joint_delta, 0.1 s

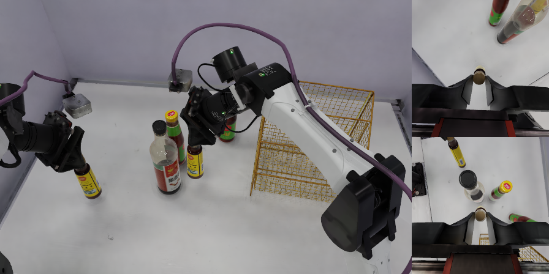R joints 38 124 128 -56 -32 -33, 365 75 213, 8 74 -67, 99 -13 -2, 29. L joints 19 78 71 -59 33 47, 297 335 183, 51 -40 -76, -59 -81 3, 29. Camera -107 -1 777, 64 7 -77, 10 -100 0

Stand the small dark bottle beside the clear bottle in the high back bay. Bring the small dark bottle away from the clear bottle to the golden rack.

R479408440517540565471 L410435465550449381471
